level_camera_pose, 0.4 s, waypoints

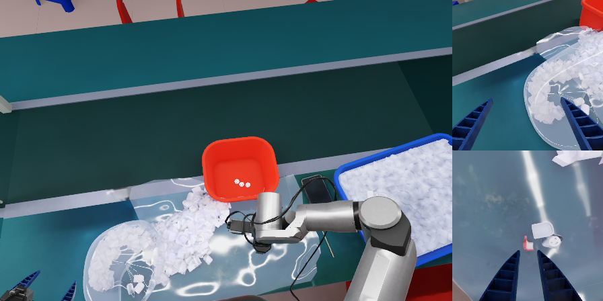R 119 1074 177, 0 100 0, 19 0 98, 25. L -465 908 36, 18 57 80, 97 4 -25, 102. Camera 1115, 0 90 43, 100 0 0
R530768294500600500519500598025 L384727259518557580597504475102

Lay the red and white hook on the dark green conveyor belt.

R530773294500600500519500598026
